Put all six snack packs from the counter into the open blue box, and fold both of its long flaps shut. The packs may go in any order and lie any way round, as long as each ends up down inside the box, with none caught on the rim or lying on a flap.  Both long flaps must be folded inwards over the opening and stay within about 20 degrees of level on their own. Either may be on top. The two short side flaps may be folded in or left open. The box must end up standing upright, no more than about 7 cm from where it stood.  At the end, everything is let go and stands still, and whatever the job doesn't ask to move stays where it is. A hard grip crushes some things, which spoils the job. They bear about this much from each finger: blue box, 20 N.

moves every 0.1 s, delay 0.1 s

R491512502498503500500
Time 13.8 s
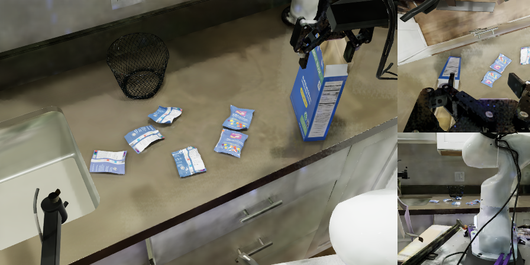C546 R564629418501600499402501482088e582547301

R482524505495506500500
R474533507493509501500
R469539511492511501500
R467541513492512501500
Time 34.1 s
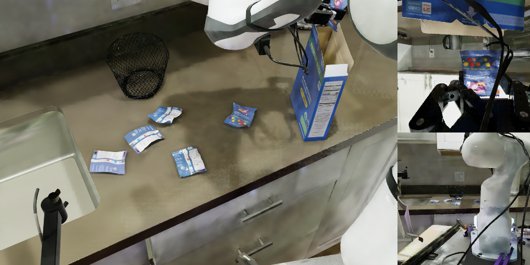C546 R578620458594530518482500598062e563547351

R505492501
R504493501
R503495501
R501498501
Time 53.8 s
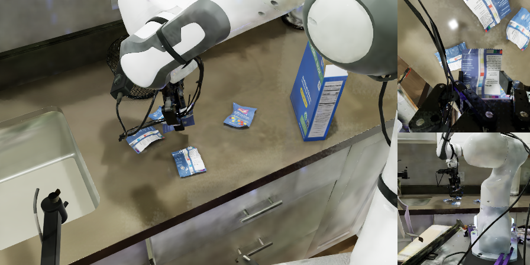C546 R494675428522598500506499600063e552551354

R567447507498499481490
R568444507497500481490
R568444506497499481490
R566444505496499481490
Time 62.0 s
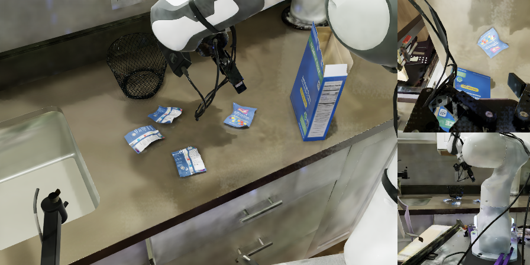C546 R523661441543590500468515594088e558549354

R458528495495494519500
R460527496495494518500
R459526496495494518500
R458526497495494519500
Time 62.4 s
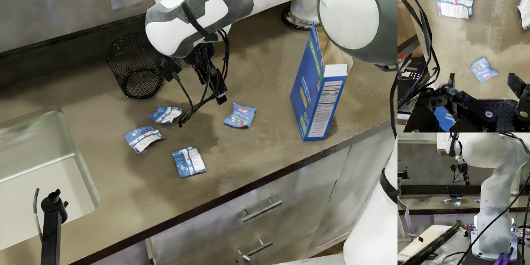C546 R511669440527596497459514590088e556551356

R460524497495494518500
R459524498495494518500
R457523499495495519500
R458521501496495518500
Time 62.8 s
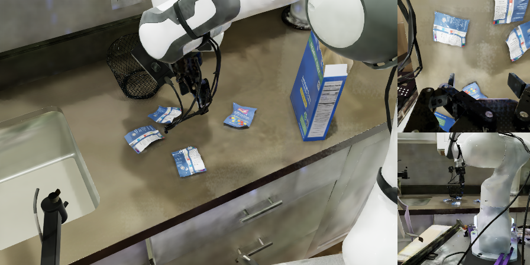C546 R499676438512599492451512586088e554553360

R456520503496495518500
R455518505496495518500
R456516506496496517500
R468512508497497513500
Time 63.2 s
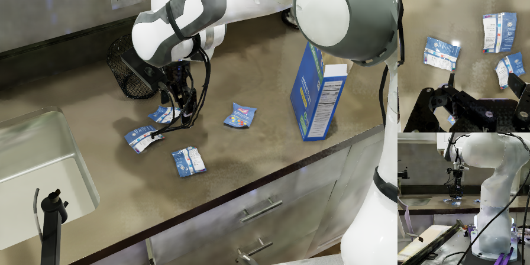C546 R485683436494599486443508581088e551556364

R472510509498498511500
R475508510498499510500
R475506509499499510500
R477506509499499509500
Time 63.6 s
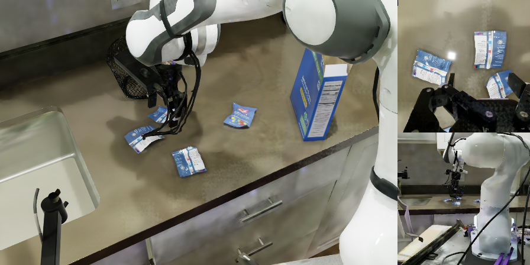C546 R479685437487598483439506579088e550559368

R480505509499500508500
R483505508499500507500
R485504508500501506500
R486504508500501506500
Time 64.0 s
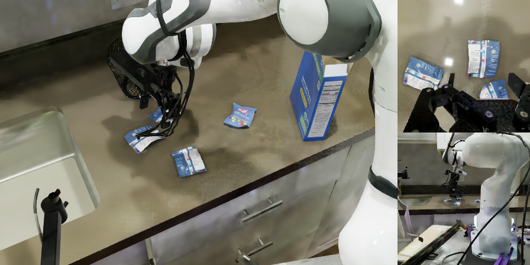C546 R473687437481596481437503578088e549561371

R487503508500501506500
R488503508500501505500
R491502508500502504500
R493501508501502504500
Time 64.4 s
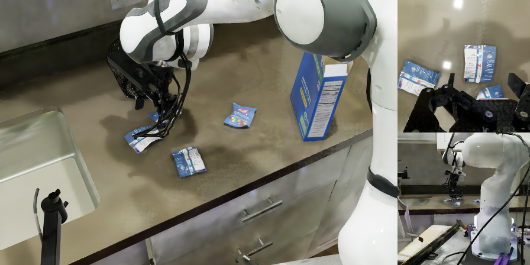C546 R471688437479596480436502577088e548562372

R495501507501502503500
R496500506501502503500
R497500506501502503500
R497500506501502502500
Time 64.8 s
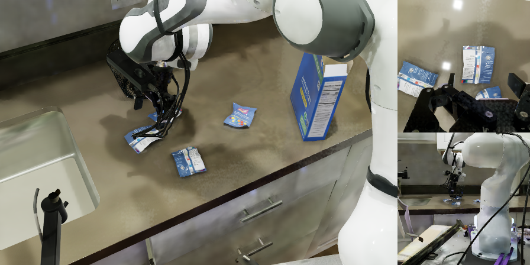C546 R470688438478595480436501577088e548563373

R498500505
R499501504
R498500502
hold
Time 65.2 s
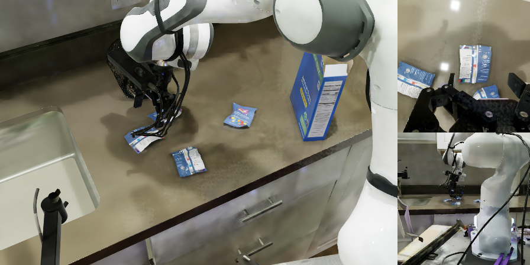C546 R470688439476595481437500578088e548563373

hold
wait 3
R499511497500501500500
R497521494500502500500
R497521494
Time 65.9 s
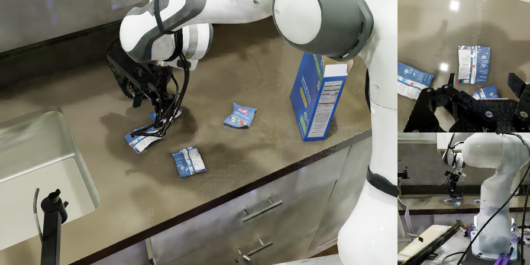C546 R469689439476595481437500578088e548564374

R497524492
R498522491500502500500
R498519491
R499516491
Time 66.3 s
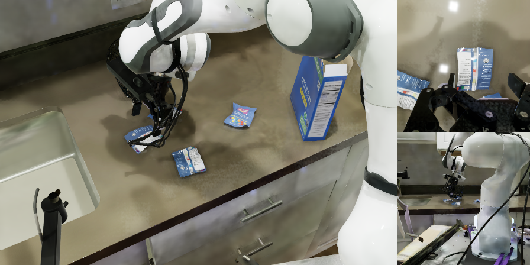C546 R468695438475595481438500579088e546566376

R501513493
R502511494
R502510495
R502510496
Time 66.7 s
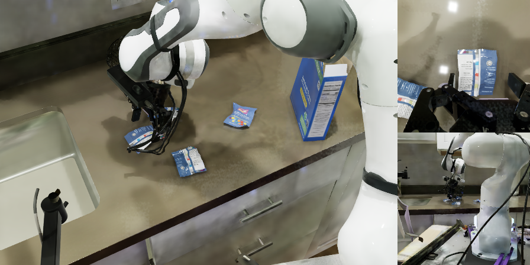C546 R467699437474595481439500579088e545568377

R502510495
R502508496501500499489
R502507496501500499489
R502505496501500499483
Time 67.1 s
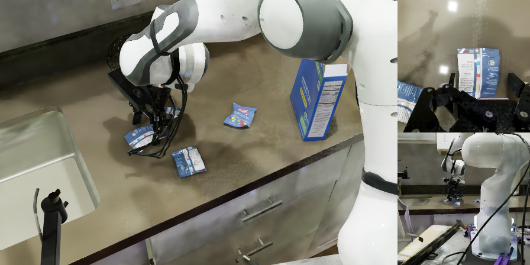C546 R467702437474595481440500580082e545569378

R502503496500500499493
R502501496500500499493
R502503495
R502502496
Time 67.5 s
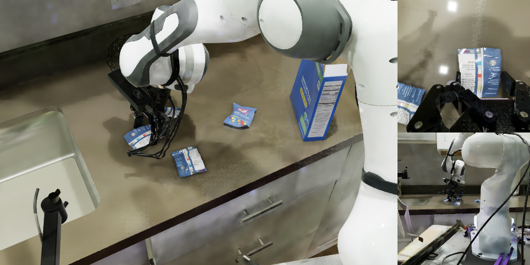C546 R467702437474595481440500580070e545569378

R502502496
R502503496
R502503496
R503503496
R503502497
R503502497500500499460
R504502497500500499460
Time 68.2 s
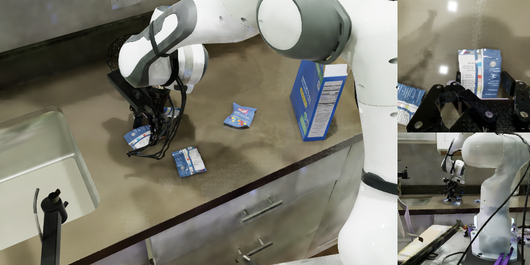C546 R467702437474595481440500580069e544569378

R504503497500500499460
R504504497500500499460
R504504497500500499460
R504504497500500499460
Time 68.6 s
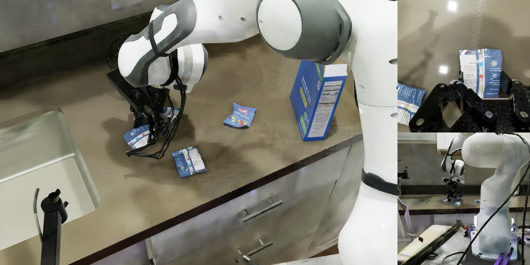C546 R466702437475595481440500580062e544569378

R504504497
R504504497
R504504497
R504504497
R504504497
R504504497
R504504497
R504504497
R504504497
R504504497
R504504497
R504504497
R513491499502502495490
R522477500504503490490
R541462504507505484490
R557448507508507479490
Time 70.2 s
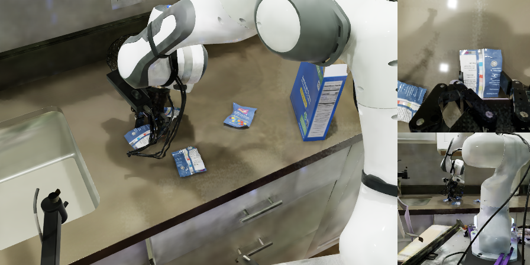C546 R470701438480597484441501580062e544566375

R568438509509508477490
R554448505507507483490
R556449505508507483490
R561451505508508481490
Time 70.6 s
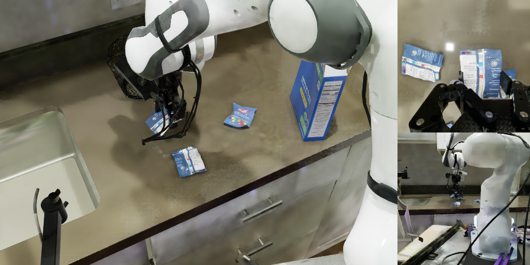C546 R483689441496600491445505584062e547560367

R569449508509508477490
R572444510510509476490
R573440511511509476490
R572439511511509477490
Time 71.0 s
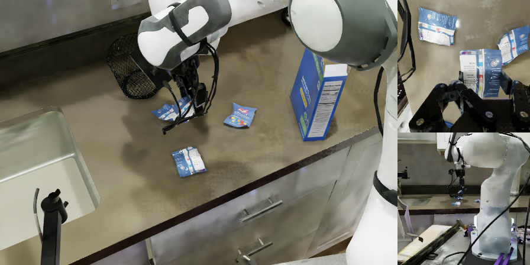C546 R503676444519598500453510588062e552554360

R572438511511509477490
R571438512512509476490
R570437513512509476490
R569436514512508476490
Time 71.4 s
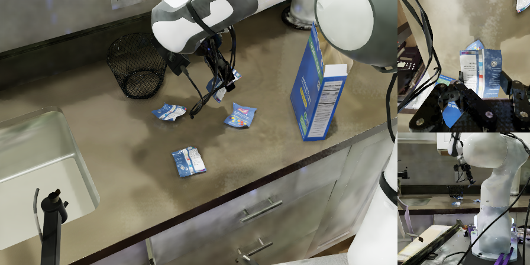C546 R523661448541591506462511592062e557550355

R567435515512508476490
R566434517513508476490
R565433518513509475490
R563435517513508476490
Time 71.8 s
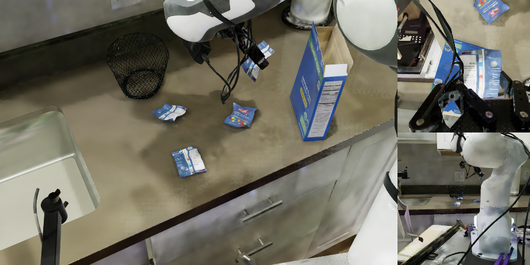C546 R543646451562578510471511595062e560548351

R560438517513508477490
R556444516512507479490
R553448514511507480490
R551452513511507482490
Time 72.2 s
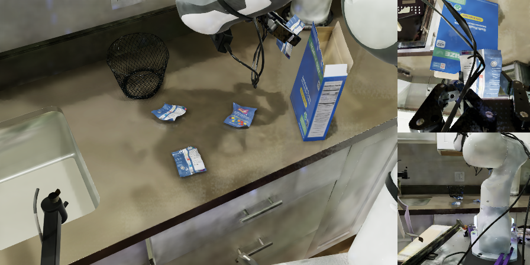C546 R557634454576564512478509597062e562547351

R549456513510506483490
R546461512510505485490
R545465510509505486490
R540479508509505487490
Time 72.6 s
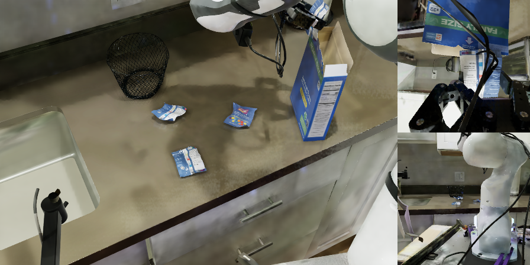C546 R571625458586549511484505599062e563547351

R537491507508504488490
R526505505507503491490
R517512505505502493490
R509514506505501495490
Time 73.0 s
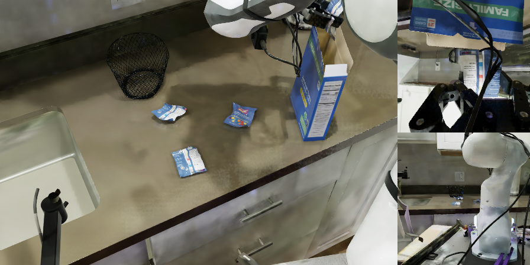C546 R579626457590543510487504599062e563548352

R506508508505500497490
R505505510505499498490
R505503510505499498490
R505502510505499499490
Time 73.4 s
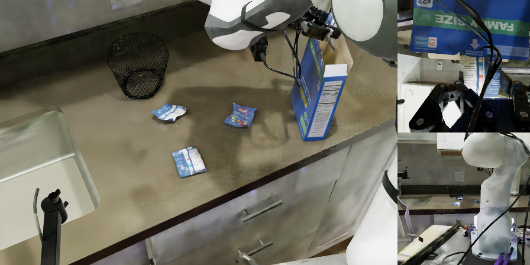C546 R579633457591541509489504599062e561549355

R505502510504499499490
R505502510504499499490
R506502510504499499490
R506502510504499499490
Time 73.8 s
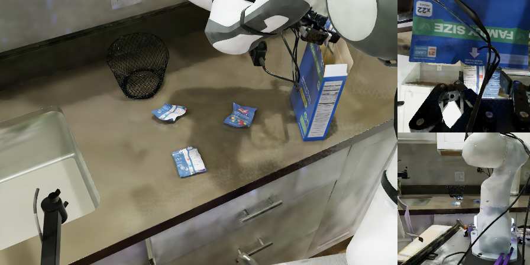C546 R579635457591541509489504599062e560550356

R506500510505499499490
R505497510505499499490
R505495510505499499490
R505493510504499499490
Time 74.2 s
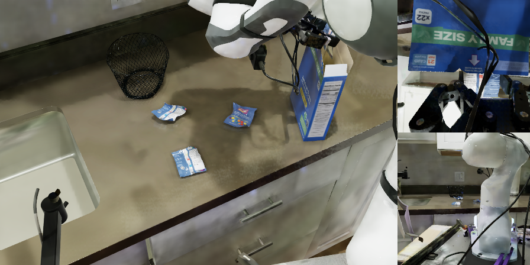C546 R579637457591541509489504599062e559550357

R505492510504499499490
R505492510504499499490
R504493508504499499490
R502494505
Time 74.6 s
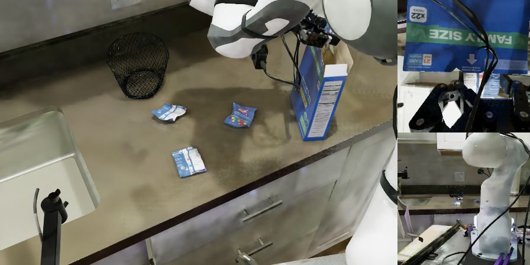C546 R580637458591540510488502599062e559550357

R499495503
R498497501
R498497500
R499498499
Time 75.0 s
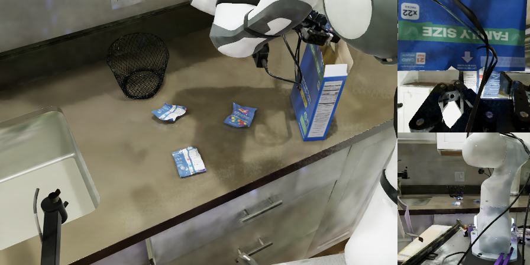C546 R581636459591539512488500599062e560550357

R500498499
R501498499
R501499499
hold
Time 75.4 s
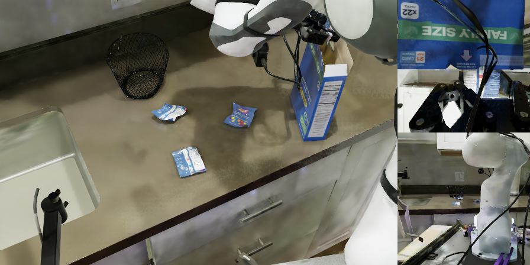C546 R580636459591539512488499599062e560550357

hold
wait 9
R500500498499500500526
R500500498499500500526
R500500498499500500526
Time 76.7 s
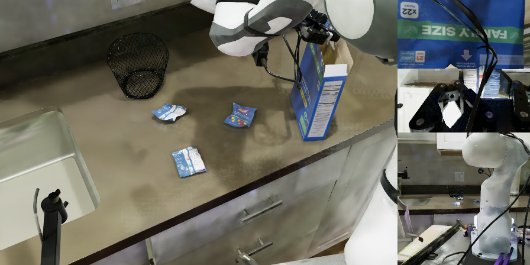C546 R580635459591539512488499599068e560550357

R500500498499500500520
R500500499499500500511
hold
hold
